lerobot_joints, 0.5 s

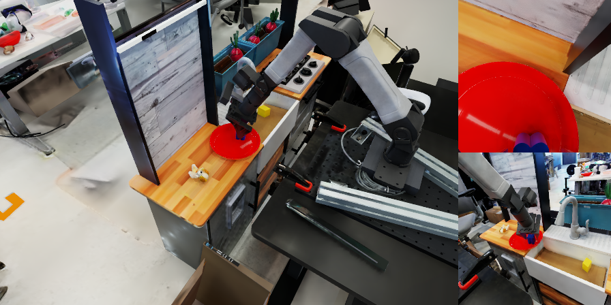R joints -4 142 81 -1 -13 -23, 478 -11 139, 47 19 -86, 38 -93 1, 59. Camera 90 680 880, 37 -57 -74, -84 -54 0
{"j1.pos": -3.8, "j2.pos": 142.1, "j3.pos": 81.1, "j4.pos": -1.1, "j5.pos": -12.7, "j6.pos": -22.9, "grip.pos": 80}

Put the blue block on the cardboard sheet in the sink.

{"j1.pos": -3.7, "j2.pos": 143.5, "j3.pos": 81.0, "j4.pos": 1.4, "j5.pos": -14.1, "j6.pos": -22.7, "grip.pos": 81}
